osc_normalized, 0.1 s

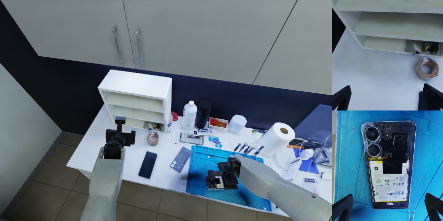R 438 -252 73, 1 0 -100, 100 6 1, 89. L 603 283 285, 79 7 -60, -1 -99 -13, 89. Base. Camera 157 61 1002, 64 0 -77, 0 -100 0

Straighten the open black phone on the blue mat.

[-0.001, 0.004, -0.001, 0.000, 0.000, 0.000, -0.98, 0.000, 0.000, 0.000, 0.000, 0.000, 0.000, -0.98, 0.000, 0.000, 0.000]
